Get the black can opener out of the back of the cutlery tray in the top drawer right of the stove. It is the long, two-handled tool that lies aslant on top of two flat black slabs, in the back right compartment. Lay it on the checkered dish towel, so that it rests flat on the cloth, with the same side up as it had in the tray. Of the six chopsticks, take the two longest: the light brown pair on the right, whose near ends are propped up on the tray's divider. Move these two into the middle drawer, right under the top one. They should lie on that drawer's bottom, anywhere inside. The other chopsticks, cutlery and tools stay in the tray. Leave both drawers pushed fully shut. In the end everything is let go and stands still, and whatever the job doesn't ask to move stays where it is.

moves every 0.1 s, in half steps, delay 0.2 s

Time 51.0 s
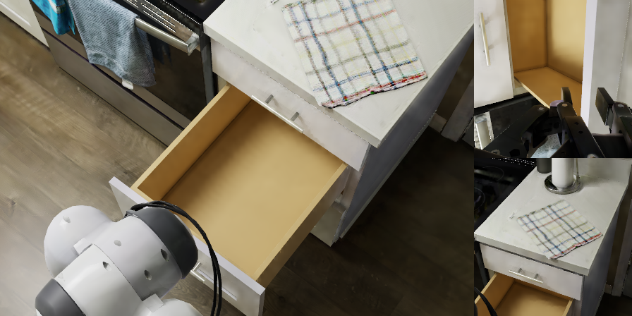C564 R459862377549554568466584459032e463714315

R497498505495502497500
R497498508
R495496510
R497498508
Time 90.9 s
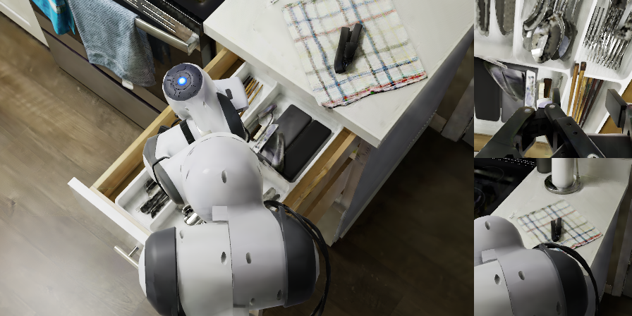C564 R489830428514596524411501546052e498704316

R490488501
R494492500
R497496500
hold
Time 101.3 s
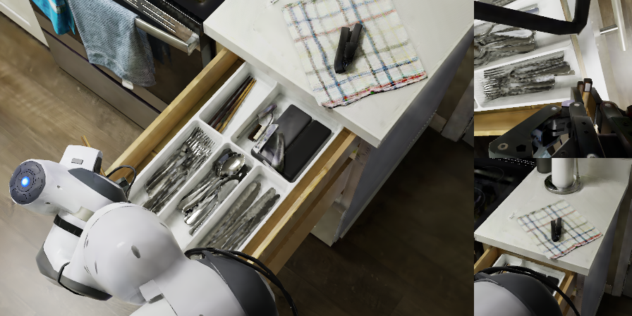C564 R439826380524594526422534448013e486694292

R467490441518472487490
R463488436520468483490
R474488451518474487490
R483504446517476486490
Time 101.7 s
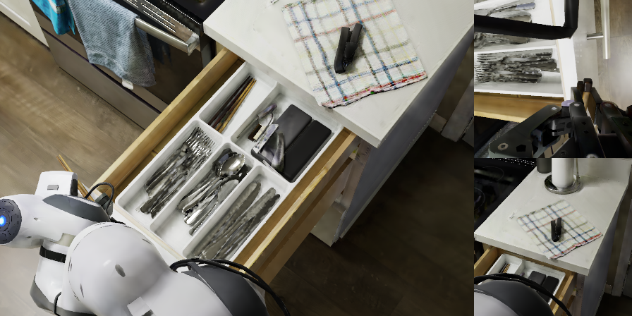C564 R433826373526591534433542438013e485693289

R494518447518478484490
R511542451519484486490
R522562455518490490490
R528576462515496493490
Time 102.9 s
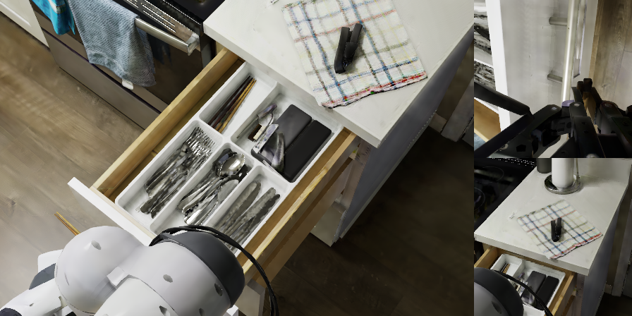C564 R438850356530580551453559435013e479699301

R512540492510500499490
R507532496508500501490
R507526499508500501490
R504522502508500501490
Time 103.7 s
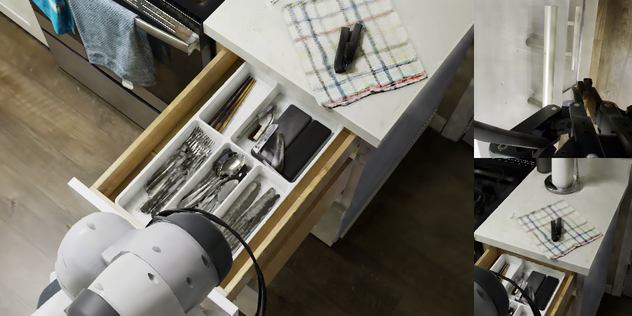C564 R442860353532578554454562437013e475705310

R501508504507500502490
R500504506507500502490
R497500505507500502490
R497500505507500502490
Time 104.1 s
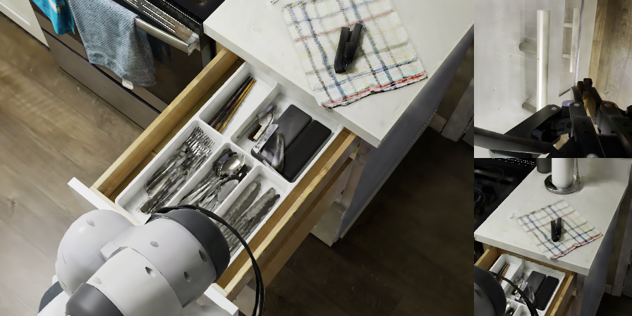C564 R442862353532578554454563437013e474706311

R497500505507500502490
R498500504
hold
R504500505
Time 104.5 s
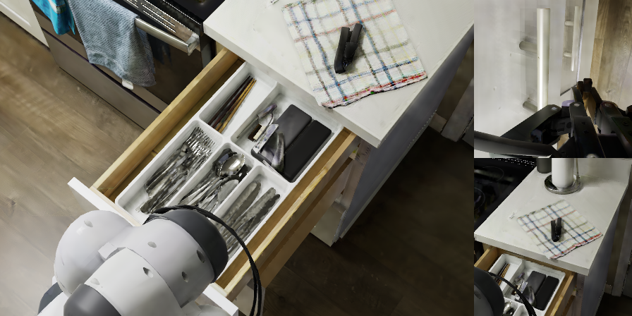C564 R442862353532577555454564438013e473706311

R507500508
R512500514
R517500520
R519500525
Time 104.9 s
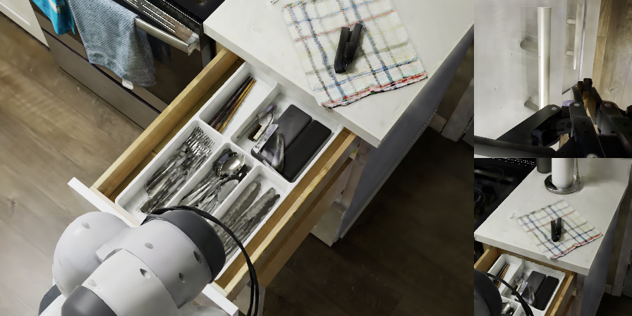C564 R442862354532576557454565439013e473706311

R522500528
R529502536
R535502541
R550502557
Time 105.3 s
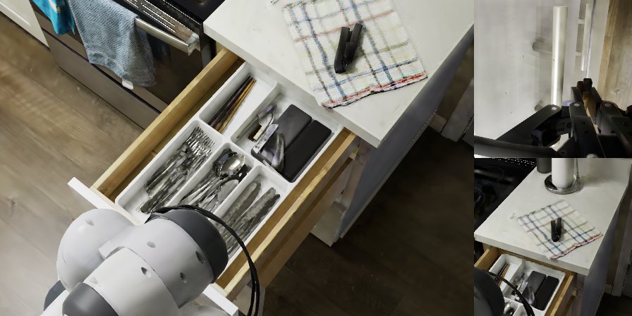C564 R445862358532575558454566440013e473707312

R564498577
R565494578
R570492587
R573490590
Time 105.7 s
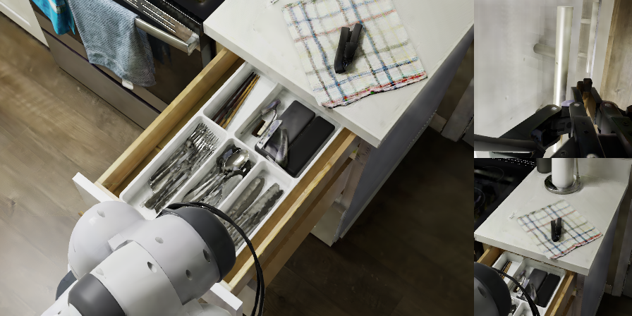C564 R449863363531576557454565439013e476707314

R574490592
R561490574
R561490574
R563492575
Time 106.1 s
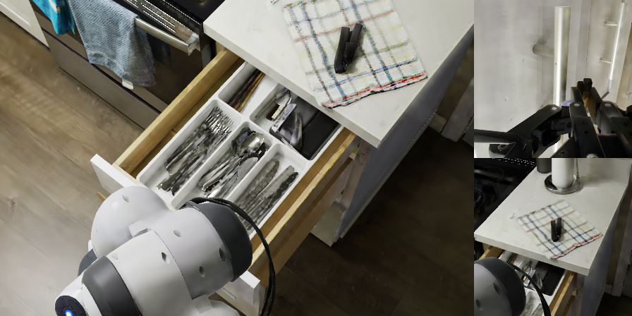C564 R458863376531576557453565440013e480708317

R565492581
R557492572
R561492577
R564492580
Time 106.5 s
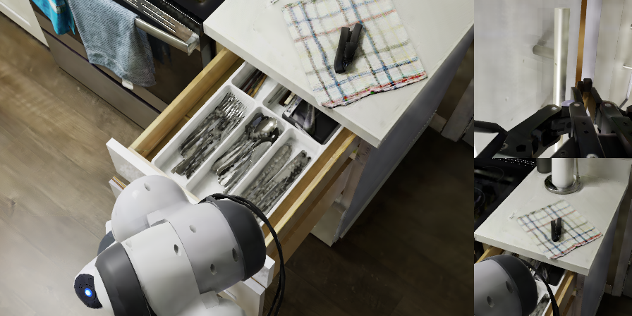C564 R465863384532575558453565441013e484709319

R566494585
R557494572
R560494575
R561494579
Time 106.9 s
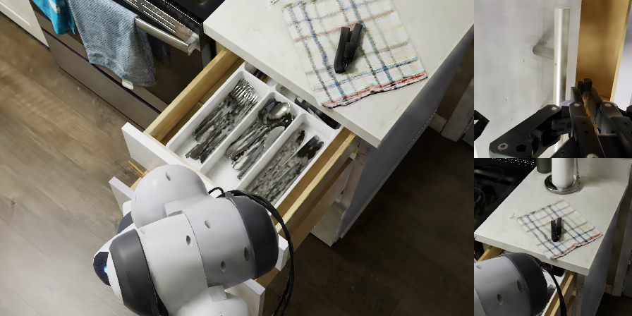C564 R472863394532575557453565441013e487710322

R564494582
R554494572
R557494575
R560494578
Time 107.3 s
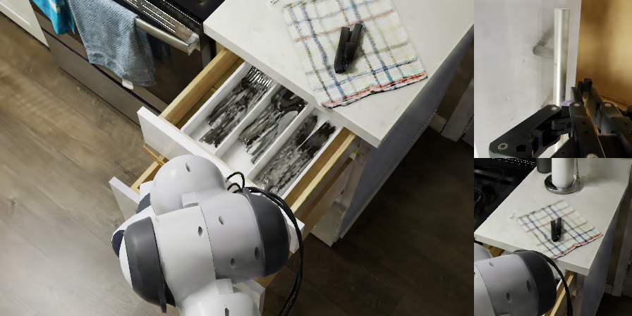C564 R480863404533575557453565441013e491712326

R561496582496496501490
R553496570496496501490
R554496575496496501490
R557496578496496501490
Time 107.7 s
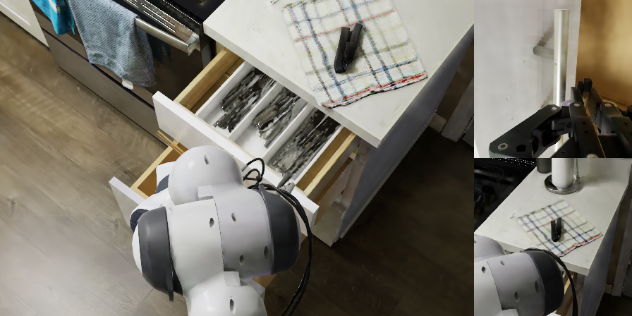C564 R488863414533575557453566441013e494715329

R561498582494496502490
R550500570494496502490
R553500573494496502490
R554500575495496504490
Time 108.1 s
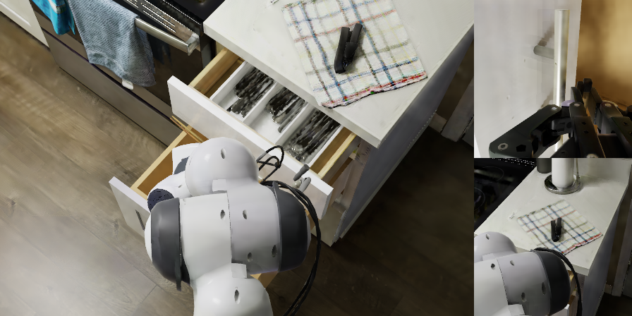C564 R496862424534575557453566441013e498719332

R556502576495496504490
R560504581494498505490
R561504582494498505490
R553506573494498505490
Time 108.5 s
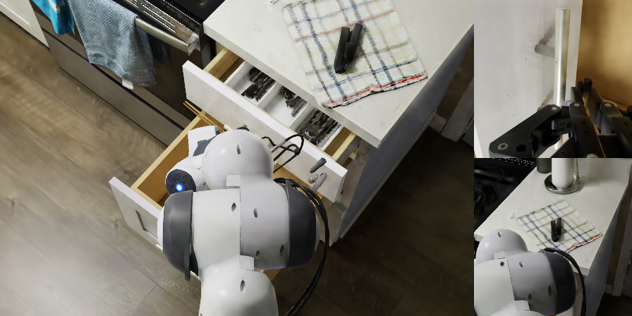C564 R505862436534574558454566441013e502723336

R548506567495496504490
R539506557495496504490
R531510548494496505490
R524510537494496505490
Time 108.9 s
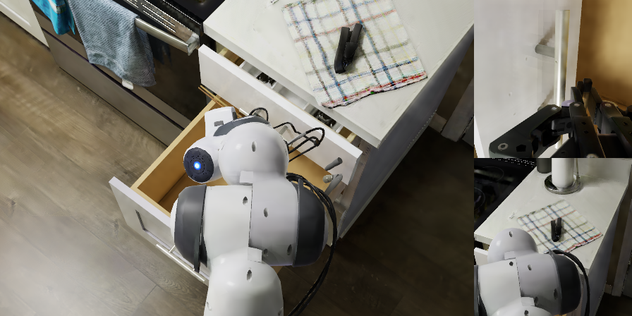C564 R513861446535574558454567441013e505728339

R519510528494496505490
R517510522495496507490
R516508518495496507490
R514508517494496508490
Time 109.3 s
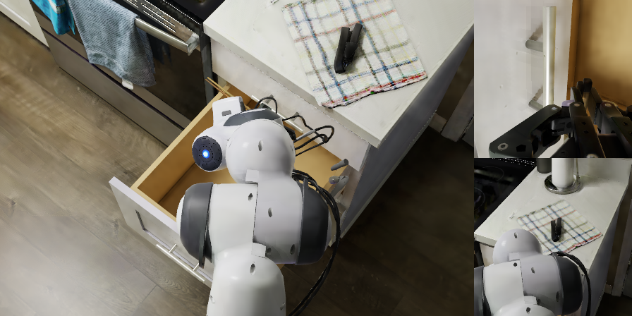C564 R515862450535574558455567441013e506731340

R516508515492498507490
R515506514494498505490
R512506511495496507490
R509506511495496507490
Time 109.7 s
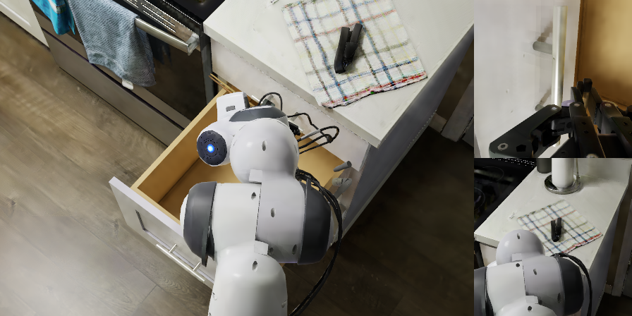C564 R517862453535574557454567441013e507733341

R509504508495496507490
R510504505497496505490
R510502505497496505490
R508500503497498505490
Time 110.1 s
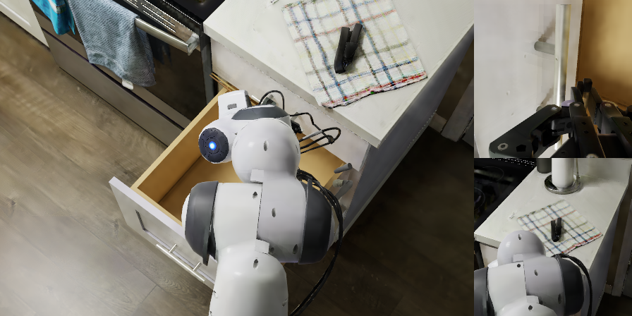C564 R518863454534575557454566440013e508734342

R508500503497496505490
R508500503497498505490
R508500503
R508498503
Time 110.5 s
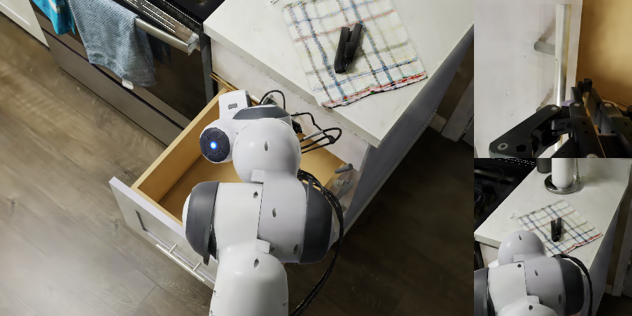C564 R518863454533575557454565440013e508735342

R505496503
R501496504
R501494504
R501494504
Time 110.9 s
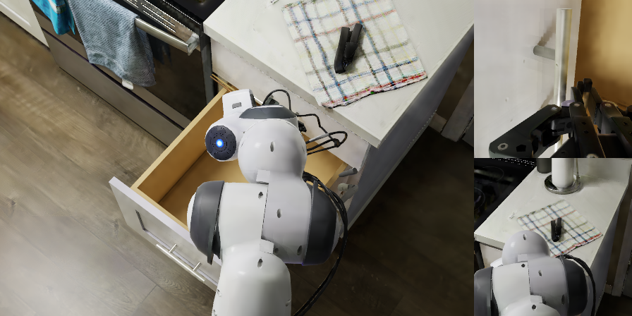C564 R519863454531577556453564439013e509735342

R501494504
R501494504
R501494504
R501494504
R501494504
R494494490498500501490
R486492475494498505490
R473492447486500512490
R459492419480502520490
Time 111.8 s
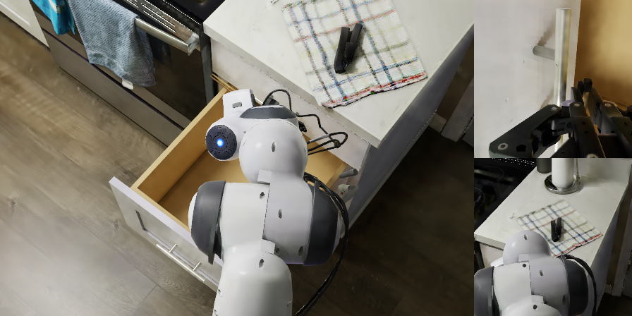C564 R518863454531577555453563439013e510735342

R457494410480500520490
R460510402478506527490
R463524400476514534490
R467540407474522541490
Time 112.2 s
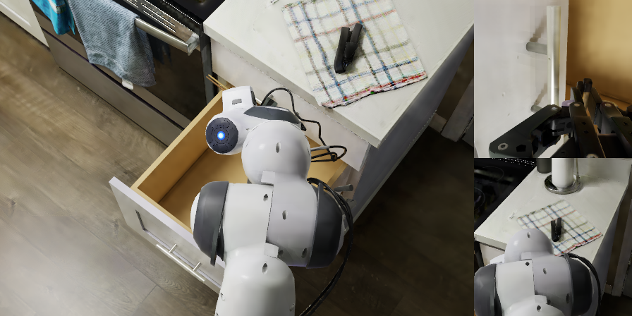C564 R515861450526582550447556436013e512732340

R469548413473526545490
R470550420473528545490
R471554427474528544490
R471560430474530544490
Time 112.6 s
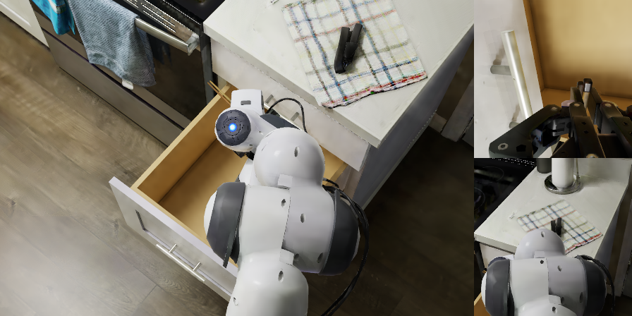C564 R513865443517590539431539439013e517730338

R469564431474530544490
R468574435474528541490
R467582441476526537490
R468598451483520526490
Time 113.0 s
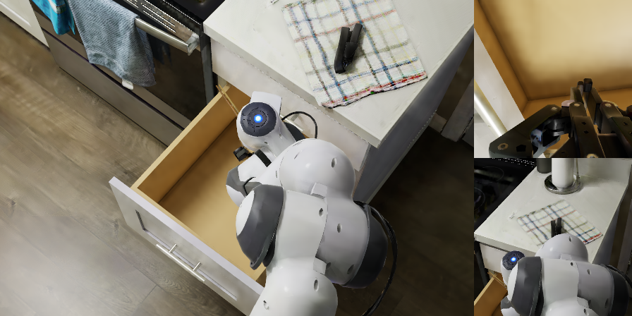C564 R513870437503596528416517448013e528733336

R470610462489516518490
R469616474492512512490
R471620482495510507490
R477622488498510504490
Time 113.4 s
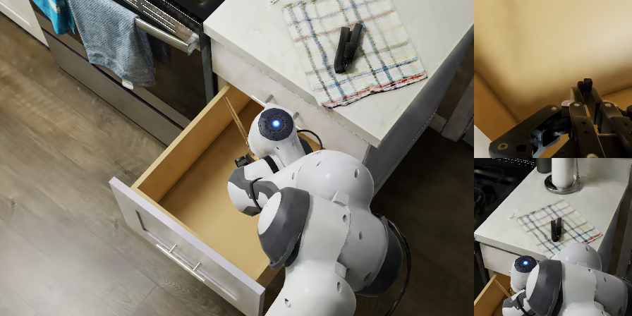C564 R512881432493598521410503456013e534741337

R478624490498510501490
R478602493498510501490
R478602493500510500490
R481604493500510500490
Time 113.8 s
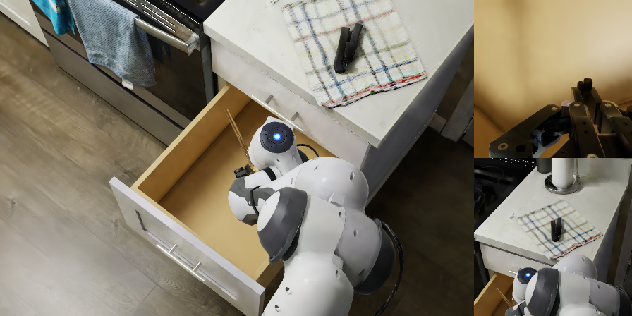C564 R511895431491598519409500459013e534752341

R482612492500510500490
R481598490500508500490
R480598489500508500490
R481592490500508500490
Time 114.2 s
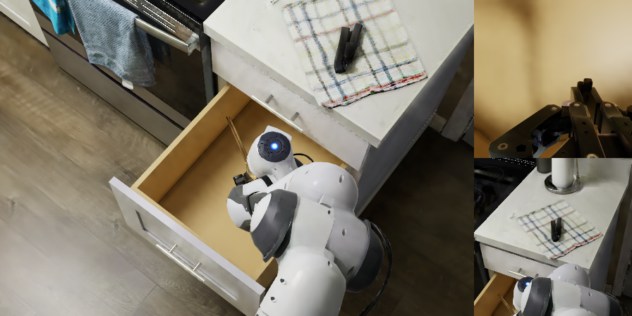C564 R511907432492598519408500462013e531761344

R482588489500508500490
R482582489502506499490
R481564487
R481556487
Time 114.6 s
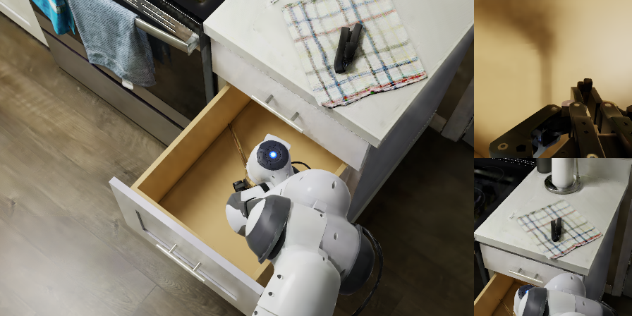C564 R510917432492598520407499464013e530771346

R481550485
R481546485
R483546483
R481544482
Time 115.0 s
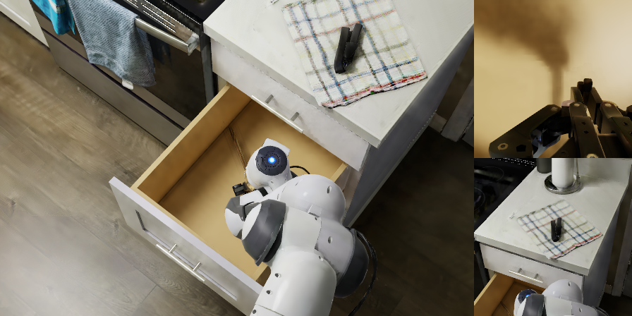C564 R510923433492598520406500465013e528777346

R483540480
R482540479
R482540479
R482536479
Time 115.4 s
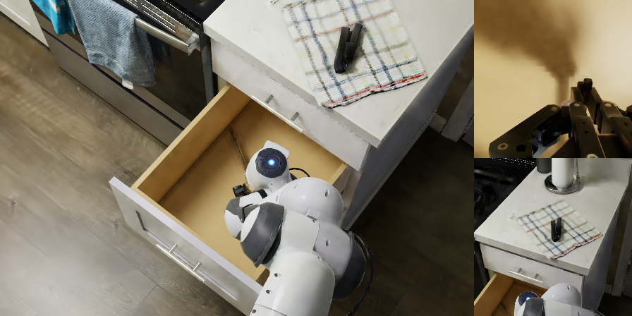C564 R510926433492598521406500465013e528780346

R482532479
R482526479
R482524479
R480522477
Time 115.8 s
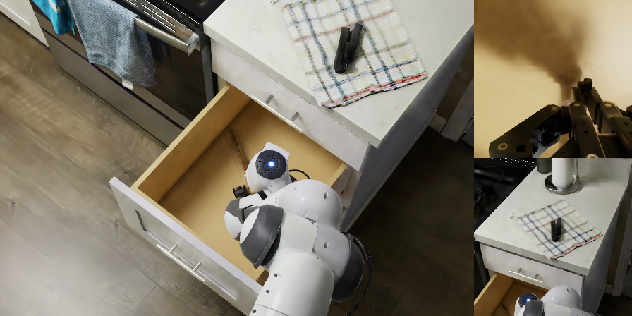C564 R511928433492598521406500466013e527782346

R480522477
R482520479
R486512483
R494504490
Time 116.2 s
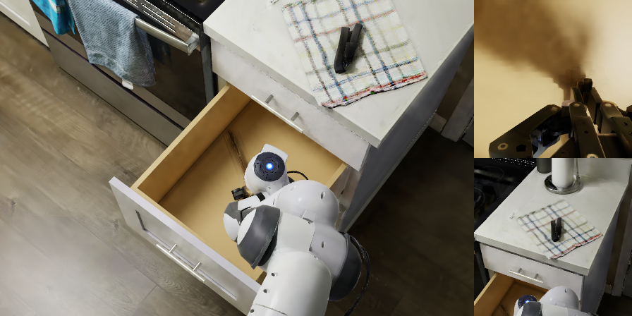C564 R509930432493598521406500465013e526783346

R500498494
R503494497
R503494497
R502494496
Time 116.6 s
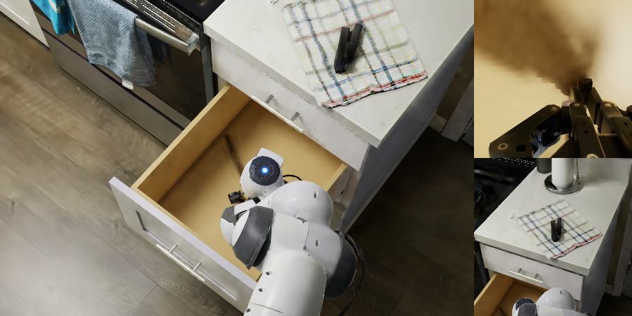C564 R508931431493598521406500465013e525784346

R500494497
R500494497
R500494497
R502494496
R502496496
hold
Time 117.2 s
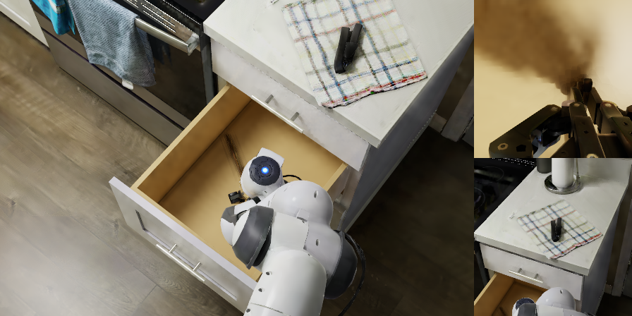C564 R508931431493598521406500466013e525783347

hold
hold
hold
R498502501500500500516
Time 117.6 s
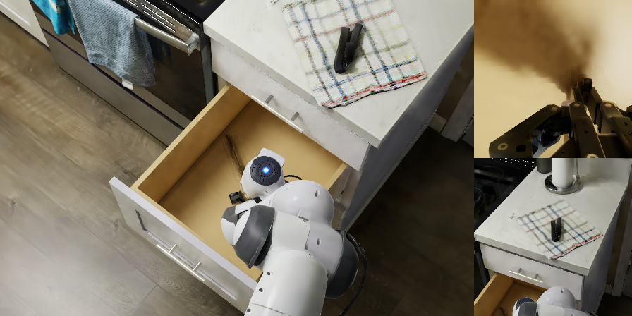C564 R508931430493598520406500466013e525782347

R500500503500502500516
R500500503500502500516
R500500503500500500507
R498502501
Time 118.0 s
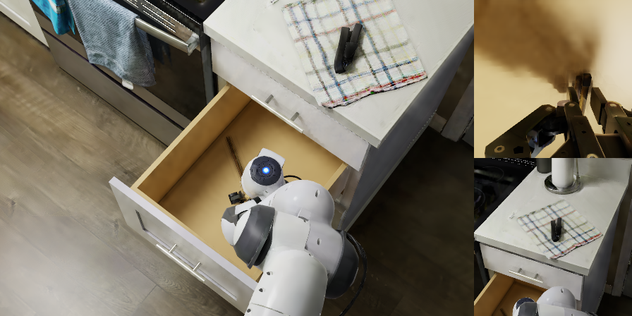C564 R508931430493598520406500466029e525782347

R498502501
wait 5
R498486501
R498470501
R496428501500496500500
R492390494497492500500
R487356485494484500500
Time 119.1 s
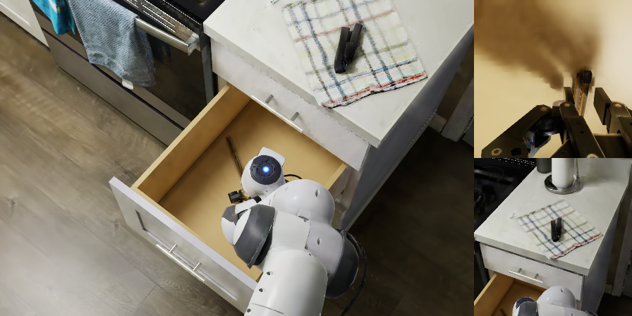C564 R508929431493598521406500466028e525780347

R485336473490478498500
R486328459488472495500
R486328451486468493500
R484330445486464493500
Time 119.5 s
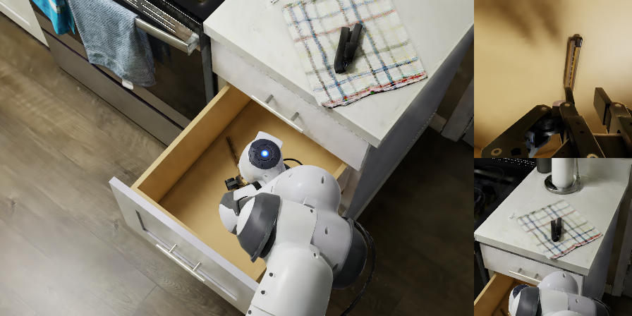C564 R505909434491598520409500460028e527764346

R481334442486464493500
R475348434486464493500
R470360426486464493500
R470394428489468494500
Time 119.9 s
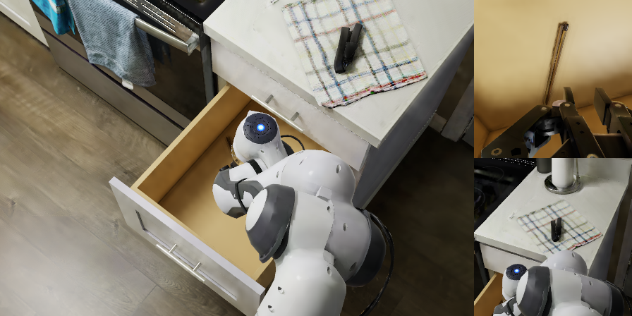C564 R502888431491598516415501447028e530746341

R475422434492474497500
R488454450495484497500
R500476466496490498500
R506486479497494500500
